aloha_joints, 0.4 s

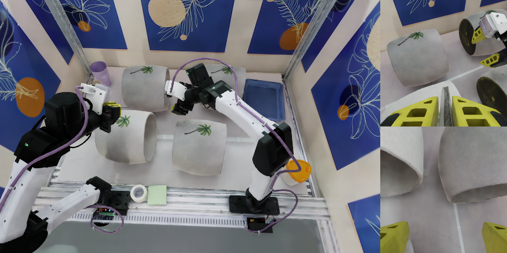R joints 38 100 92 -37 -19 -42, 350 30 248, 33 66 -68, 94 -15 31, 64. L joints -26 45 74 -55 -2 0, 214 204 383, 82 -37 -44, -41 -91 0, 10. Camera -180 -42 930, 51 1 -86, 3 -100 1
[-0.454, 0.785, 1.287, -0.957, -0.029, 0.004, 0.11, 0.661, 1.753, 1.611, -0.654, -0.325, -0.737, 0.69]

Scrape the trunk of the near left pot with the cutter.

[-0.274, 0.728, 1.259, -1.029, 0.007, 0.030, 0.00, 0.785, 1.855, 1.664, -0.546, -0.163, -0.652, 0.69]
